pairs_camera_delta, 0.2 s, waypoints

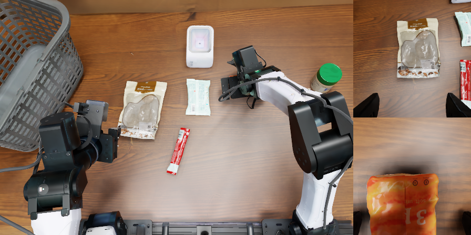R 211 -99 977, 3 -4 100, 99 -11 -4, 97. L -172 32 715, 15 -35 92, 98 14 -11, 59. Camera 915, -5 -33 -94

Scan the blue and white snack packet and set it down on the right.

R: position x=-5 y=-8 z=-32 rotation rx=+0.4 ry=-0.6 rz=-0.1 grip=+1 | L: position x=+0 y=+0 z=+0 rotation rx=-0.3 ry=+0.2 rz=-0.5 grip=+1
